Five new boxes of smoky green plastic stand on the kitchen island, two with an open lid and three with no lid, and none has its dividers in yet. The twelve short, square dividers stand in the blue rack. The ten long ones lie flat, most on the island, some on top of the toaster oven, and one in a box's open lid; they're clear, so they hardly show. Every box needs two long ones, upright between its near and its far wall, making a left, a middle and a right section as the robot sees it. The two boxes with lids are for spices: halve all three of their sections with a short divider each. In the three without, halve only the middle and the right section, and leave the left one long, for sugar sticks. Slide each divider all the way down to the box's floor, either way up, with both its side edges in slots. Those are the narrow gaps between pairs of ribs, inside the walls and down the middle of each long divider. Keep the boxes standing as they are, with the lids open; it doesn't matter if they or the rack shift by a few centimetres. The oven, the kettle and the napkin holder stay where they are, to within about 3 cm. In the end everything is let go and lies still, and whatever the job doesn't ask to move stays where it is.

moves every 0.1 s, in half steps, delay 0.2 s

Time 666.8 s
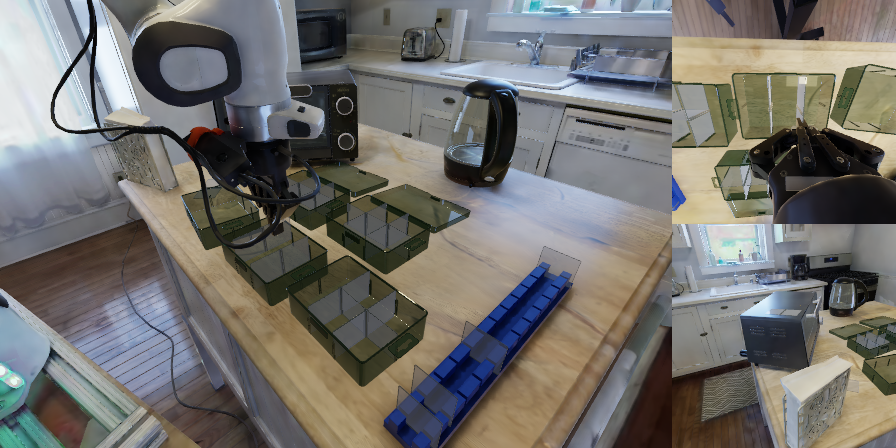C533 R470585376498600505435495576002e397439333

R500508500
R500504500500502500520
R500502500500502500520
R500500500500500500517
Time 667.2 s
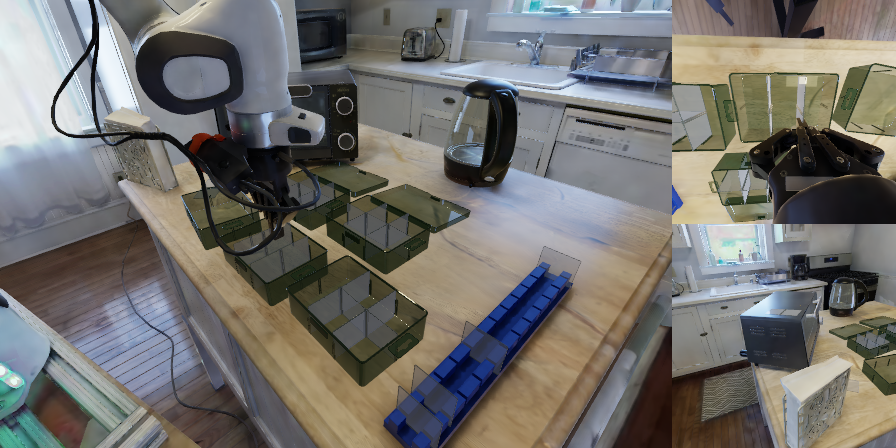C533 R470586376498600505436495577009e398439333

R500500500500500500509
hold
hold
hold
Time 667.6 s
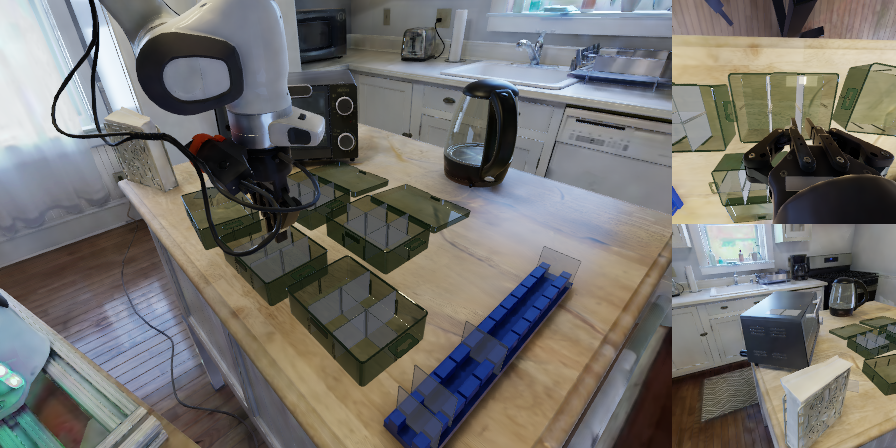C533 R470586376498600505436495577022e397439333

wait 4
R500488500
R500476500
R502444494500502500500
R505416491500504500500
R516410471499516502500
R525416454499528502500
R535442438499540502500
R540466427501546504500
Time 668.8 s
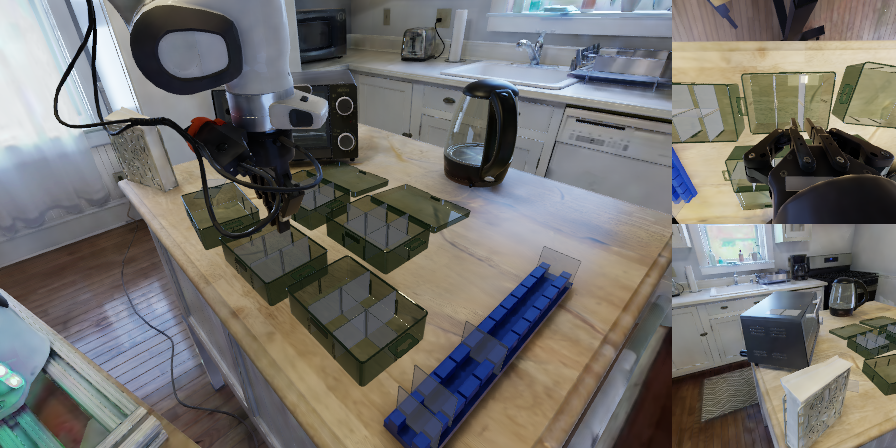C533 R474577373500600504440497580022e393438331

R530482440501538504500
R534490440501538504500
R539492437501540504500
R536492448501534504500
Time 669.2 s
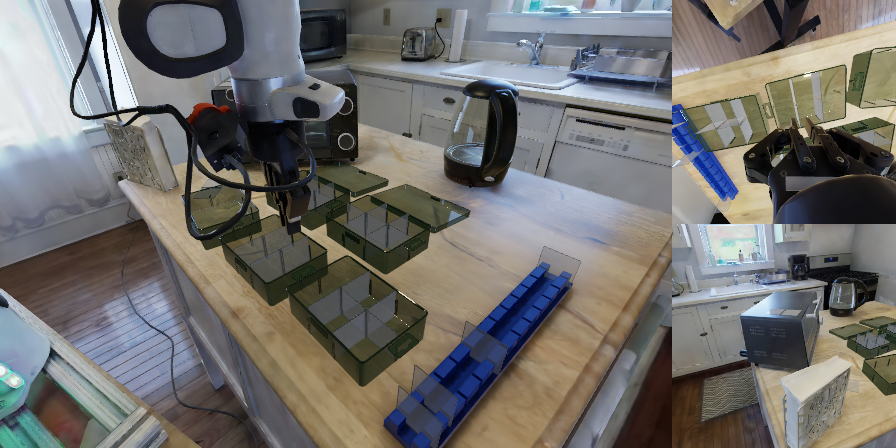C533 R479574362502600504458497591022e390437329

R542494442500536506500
R547498438500540506500
R540498448500534506500
R544500441498536506500
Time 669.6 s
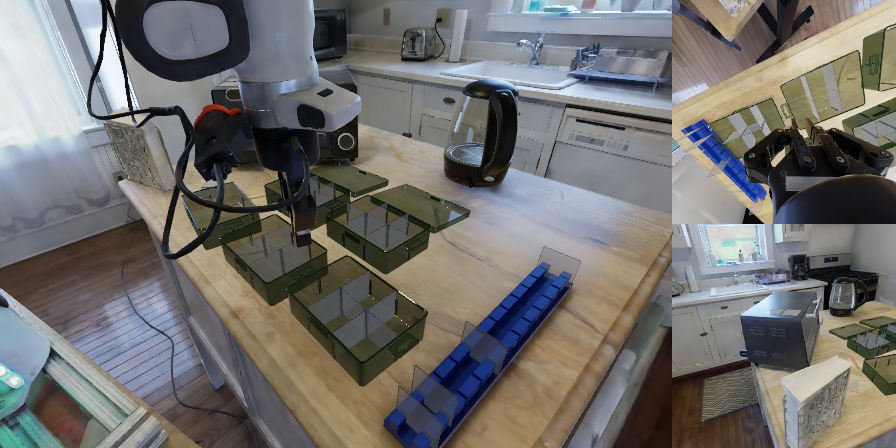C533 R485573353503600504477497597022e392437328

R548500436498540506500
R541498446500534506500
R544500441500538506500
R548500436499540508500
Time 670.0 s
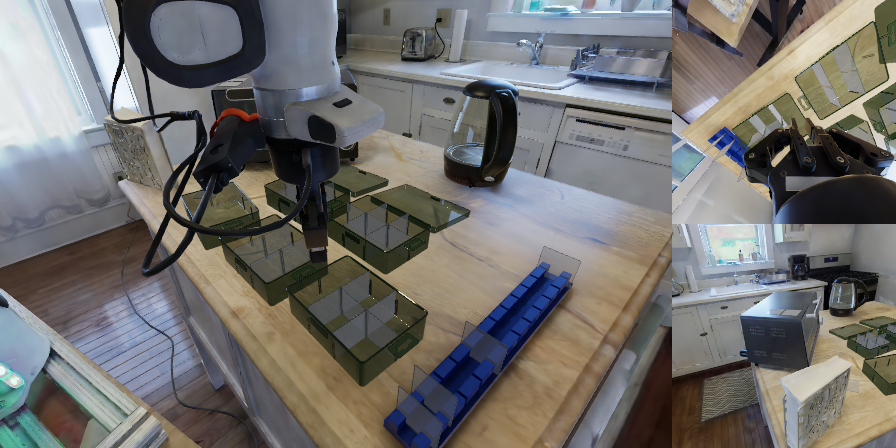C533 R492573344504600503496497600022e396438326

R541500446499534508500
R546500441499536508500
R550500436500540506500
R542500446500534506500
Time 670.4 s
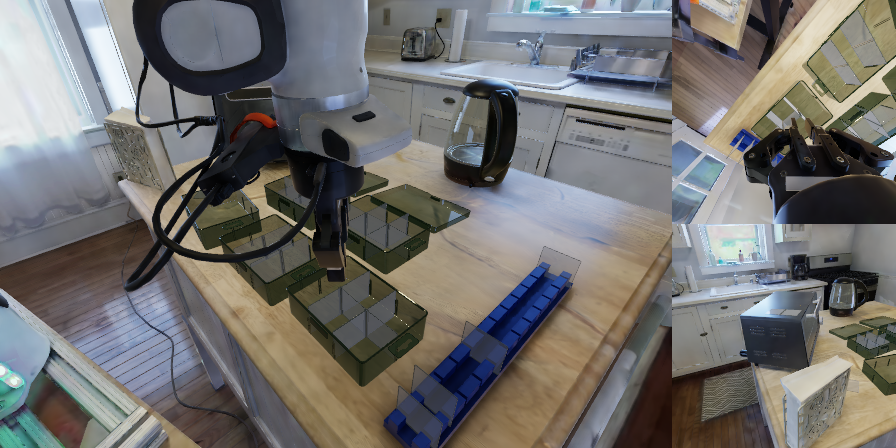C533 R498574335504600502515497599022e400439324

R545500439500536506500
R548500436499540508500
R541500444499534508500
R545500439499536508500
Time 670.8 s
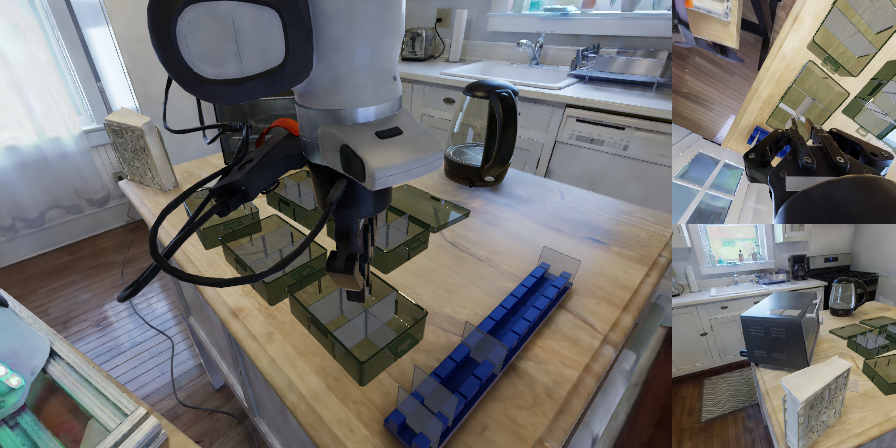C533 R504574325504600501534497594022e405441322

R549502434499540508500
R541500444500534506500e542518499
R544500443500534506500e544520500
R541500450500532506500
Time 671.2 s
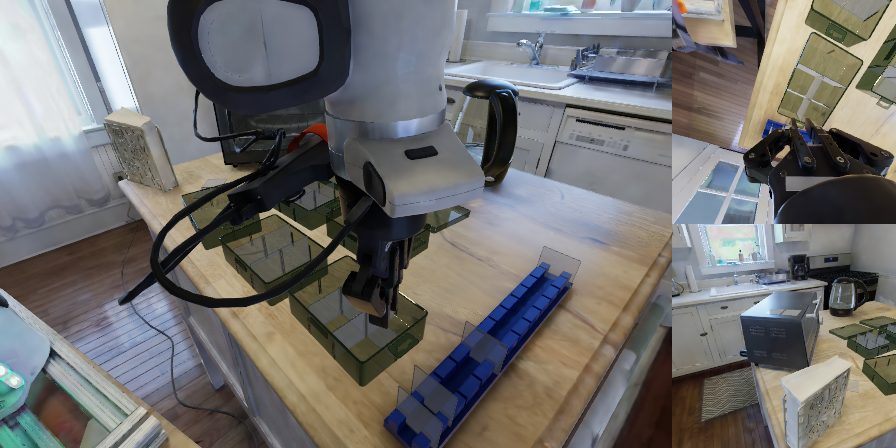C533 R510574315504600500551498586022e410443320

R539500462502532507500
R533500475504526508500
R530500480504522508500
R526500485504520506500
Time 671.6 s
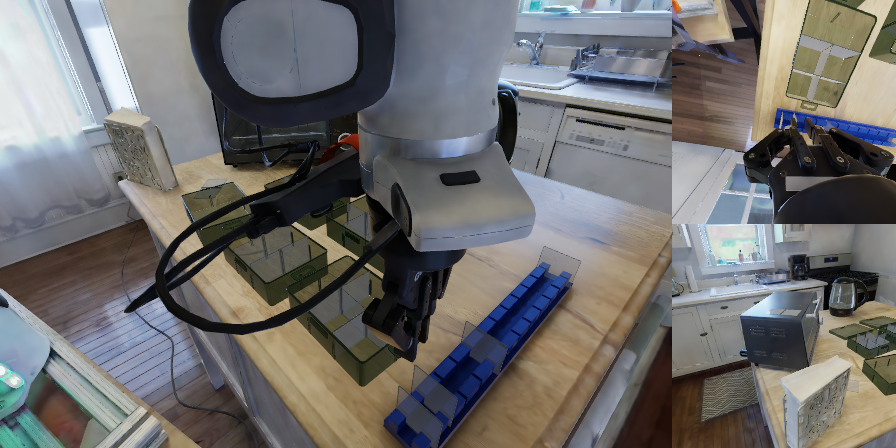C533 R515574306503600498564500577022e414445319

R523500488504518506500
R518500491504514506500
R515498492504512506500
R514498494504512506500
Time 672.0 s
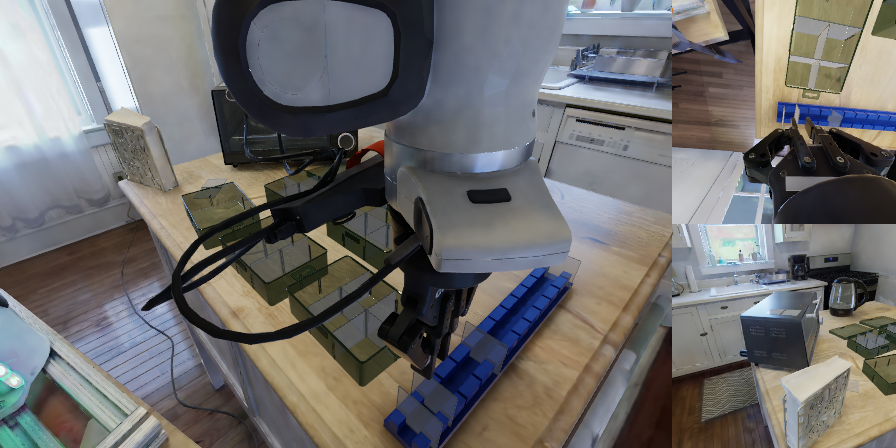C533 R518575303502600498570500571022e417446318

R514496494504512506500
R514498494504512506500
R511496497504510506500
R508496502507506504500
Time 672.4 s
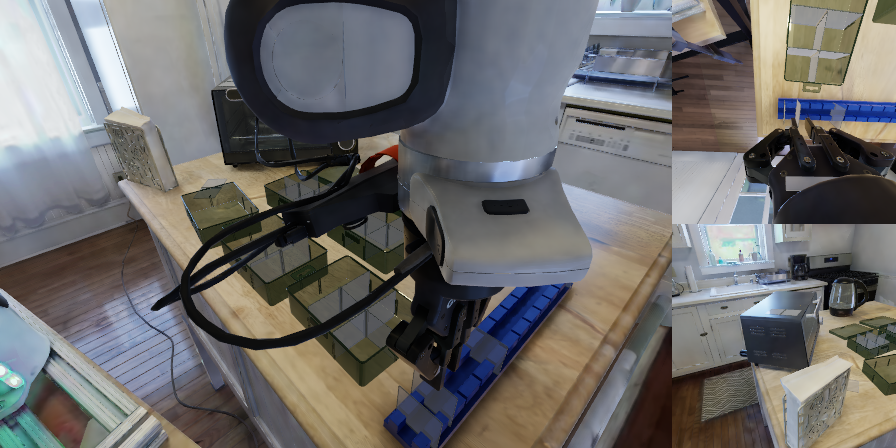C533 R520575300502600497574500568022e419447318

R504496506507504504500
R504496508505502504500
R502496507504502506500
R502494507504502506500
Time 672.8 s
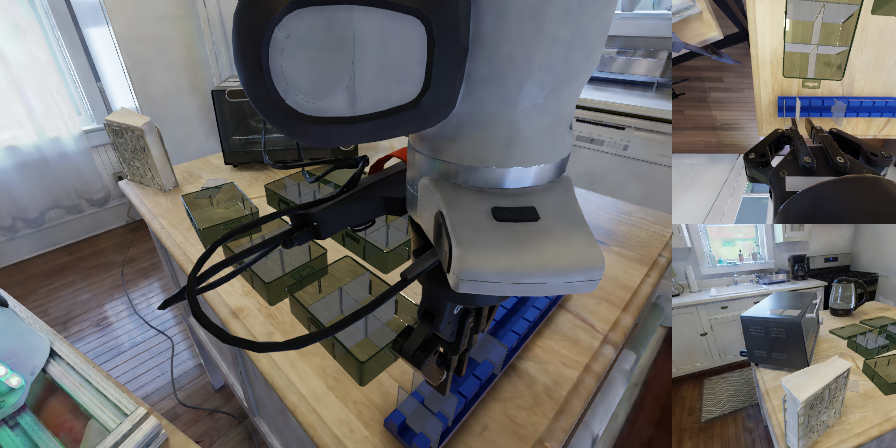C533 R521576300502600498575500566022e420448318

R504496508
R504498506
R503500505
hold
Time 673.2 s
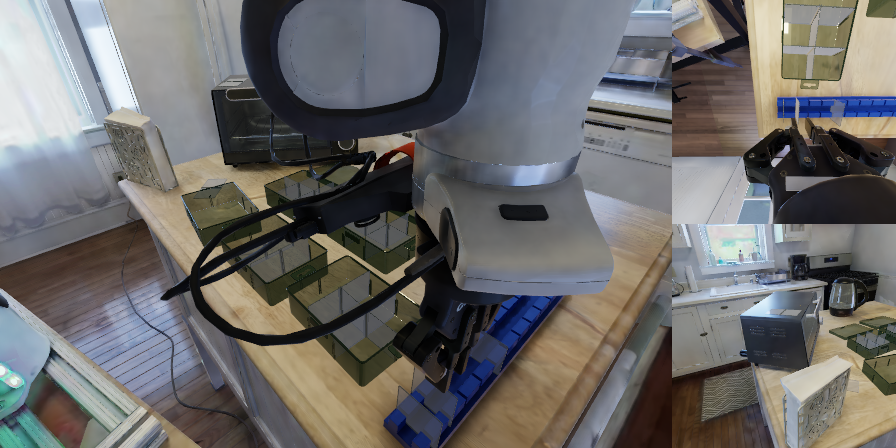C533 R521575301500600499576500565022e420448318

hold
hold
hold
hold
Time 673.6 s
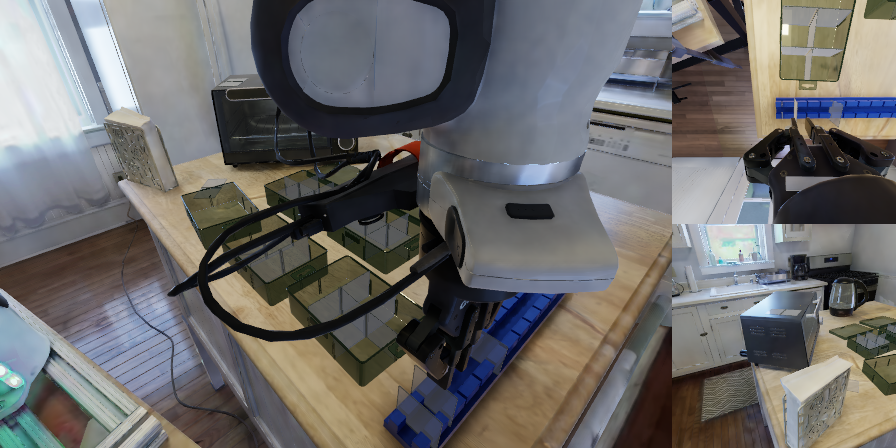C533 R521575301499600499576501565022e421448318

hold
R496510501
R496522501
R496532501
R496538501
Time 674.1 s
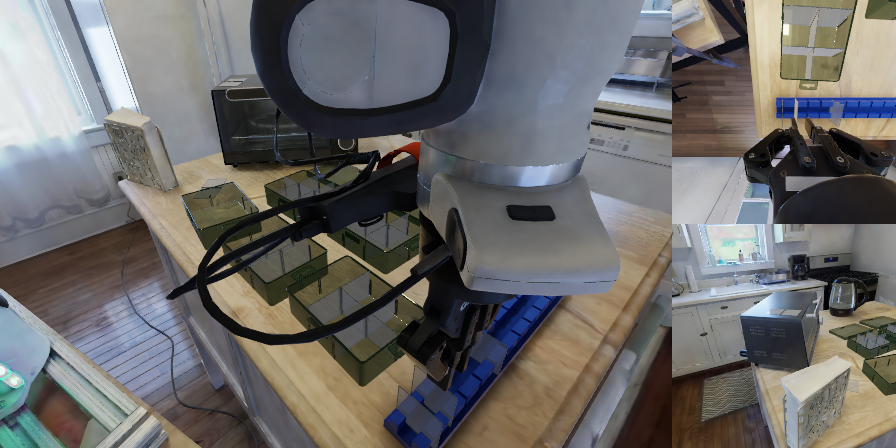C533 R521576301499600500576501565022e421449318

R500538500
R503528499
R503524499
R504522499
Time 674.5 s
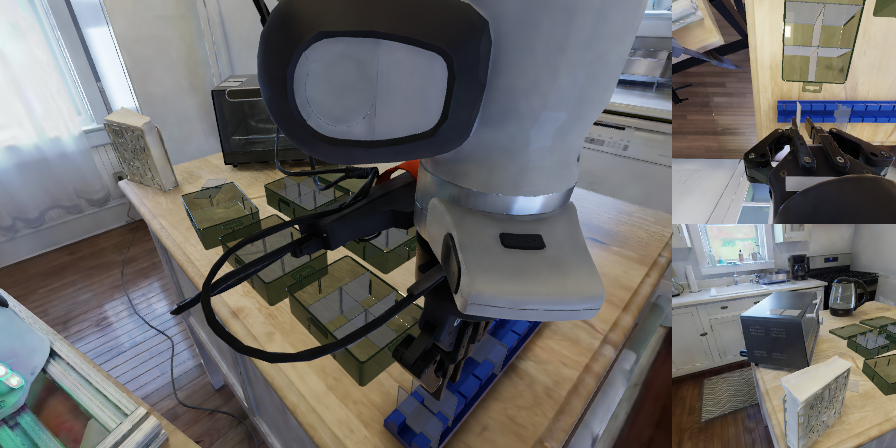C533 R520580301497600500576502565022e423450318

R504522499500500494500
R504524499500500494500
R502522501
R500516500499500496492
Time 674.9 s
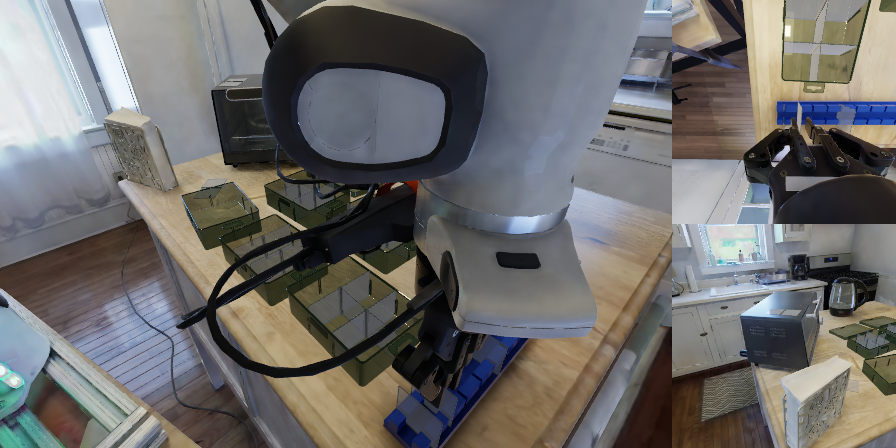C533 R521583301498600500576502566022e425451318

R500510500499500496492
R500506500499500496495
R502504501
R502504501
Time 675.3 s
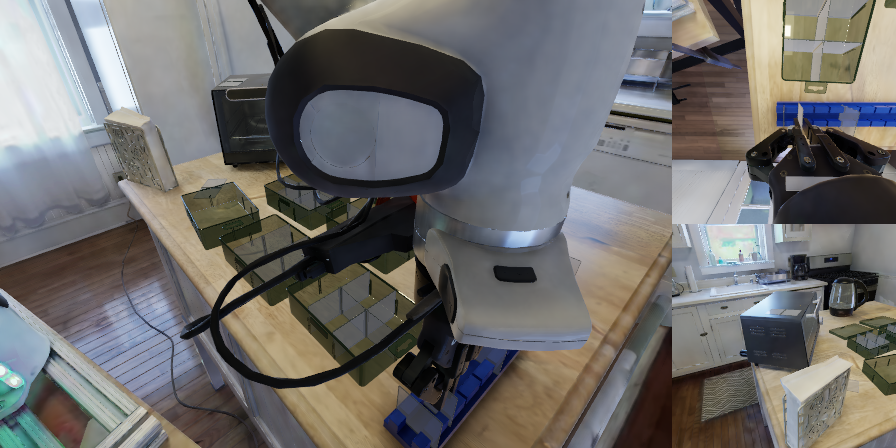C533 R520584301497600500576502566013e426452318

R500504500
R497504501
R497502501
hold
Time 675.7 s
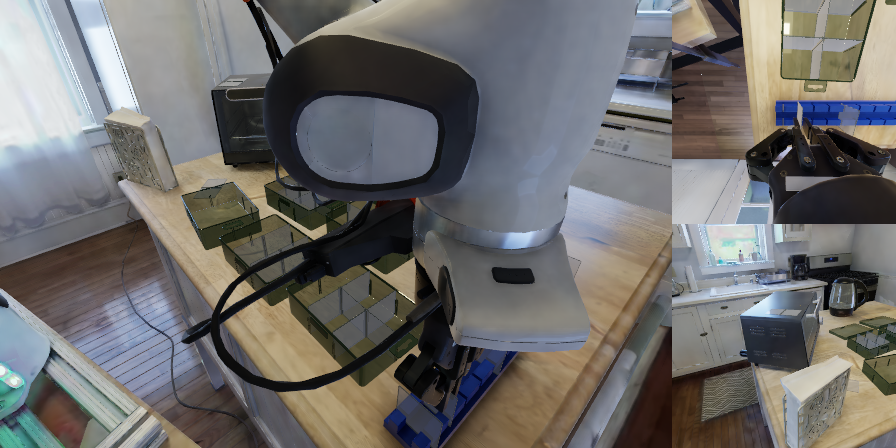C533 R521585301499600499576501565014e426452318

hold
R499496502501500498486
R497496501501500498486
R498496499500500500489
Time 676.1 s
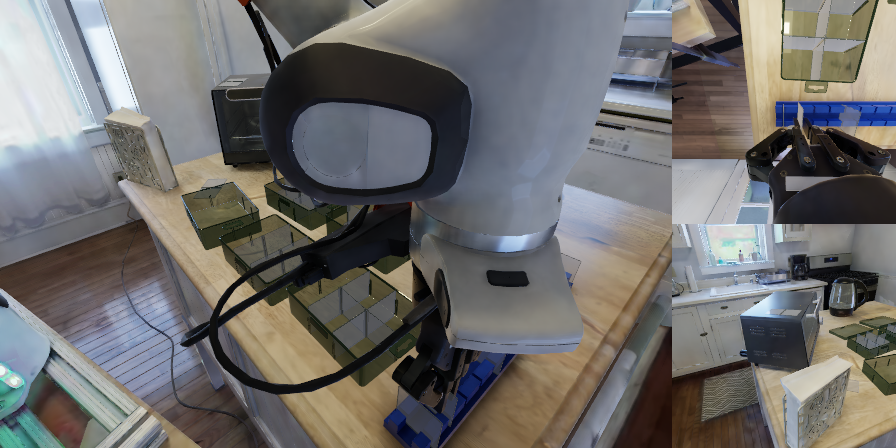C533 R521585301500600499575501566011e426452318

R496496499
R496496499
R496496501
R496496501
R497496501
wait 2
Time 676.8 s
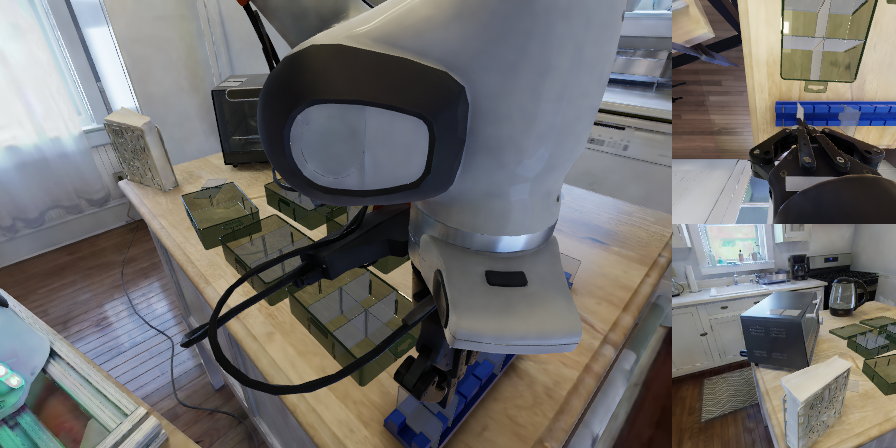C533 R521585301500600500576500566002e425451318

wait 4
R498488499
R498476499
R498442499
R501412498
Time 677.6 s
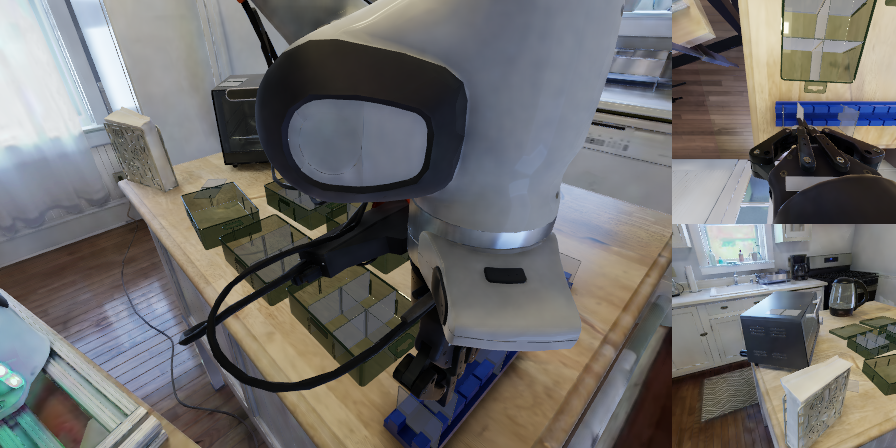C533 R521584301500600500576500566002e424450318

R501388498
R504374495
R491386508
R481404521
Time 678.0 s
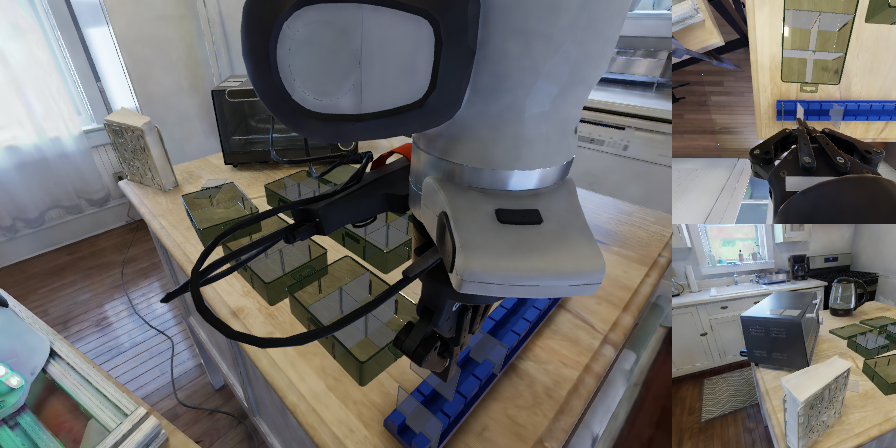C533 R520571302500600501575500566002e418447318

R465446543
R452480564
R443504574
R438516577498504499498
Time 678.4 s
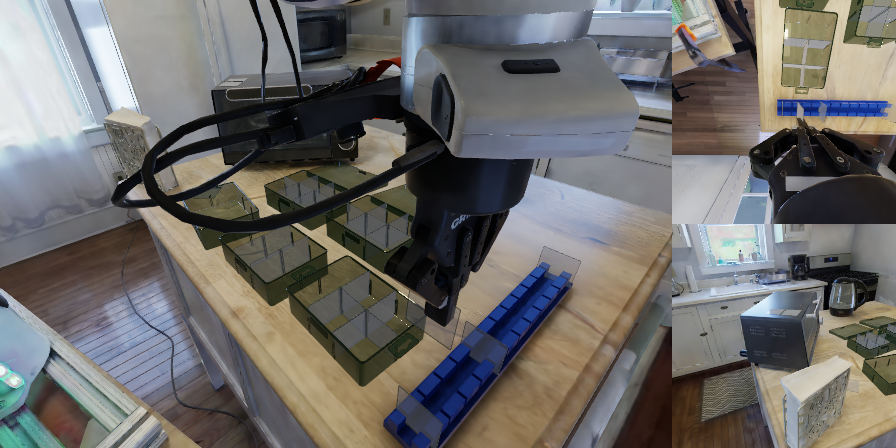C533 R517558306500600501574499567002e409442320

R440516575497506497498
R441516571497506495498
R459510550498506493498
R461510550498506493498
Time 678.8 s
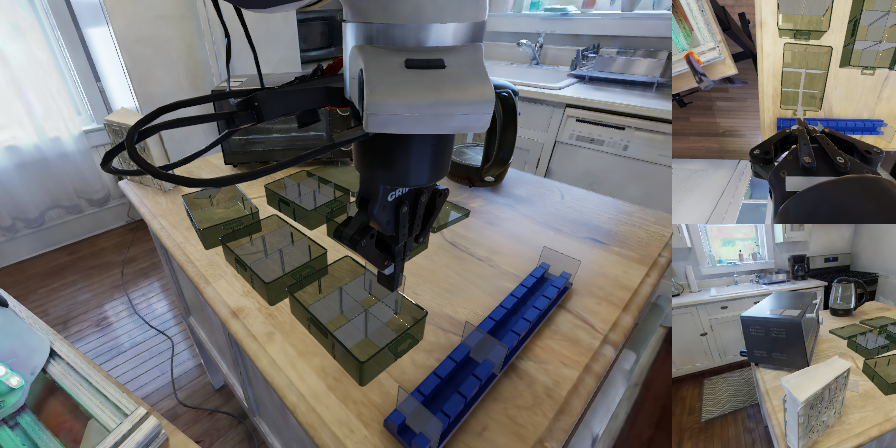C533 R507561319498600501574501567002e403440322

R459510554498506493498
R453512567498506493498
R466510554498506493498
R463510557498506493498
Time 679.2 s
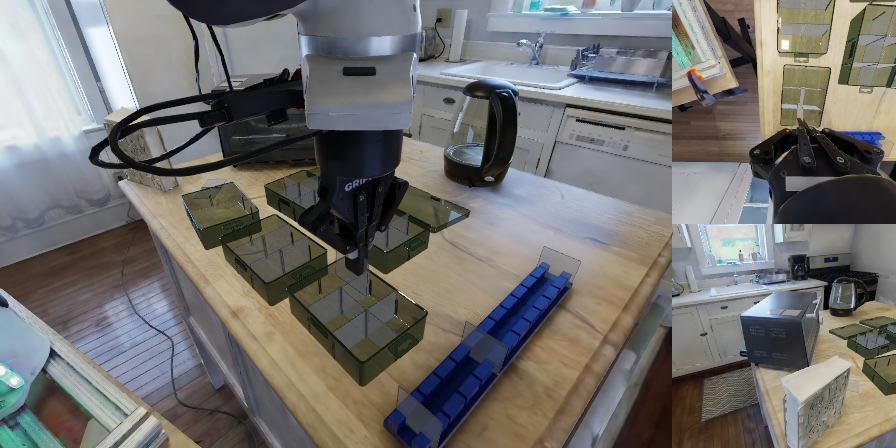C533 R500563327498600501575501567002e397438323

R460510559498506493498
R455512568500506494498
R468508555500506494498
R465508558500506494498
